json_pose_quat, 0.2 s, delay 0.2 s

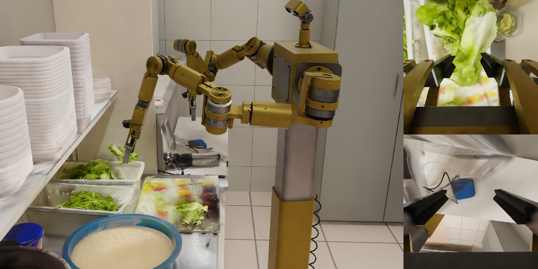R 364 -462 89, -1 1 -100, 0 -100 -1, 91. L 665 207 167, 30 -14 -95, -21 -97 7, 48. Camera 556 1836 842, -10 -93 -34, -99 10 0
{"right": {"position": [0.364, -0.462, 0.089], "rotation": [0.005, -1.000, 0.002, 0.007], "gripper": 0.091}, "left": {"position": [0.665, 0.207, 0.167], "rotation": [0.053, 0.981, -0.098, 0.156], "gripper": 0.048}}

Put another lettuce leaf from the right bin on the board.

{"right": {"position": [0.365, -0.462, 0.089]}, "left": {"position": [0.644, 0.211, 0.166], "rotation": [0.050, 0.983, -0.094, 0.152], "gripper": 0.049}}
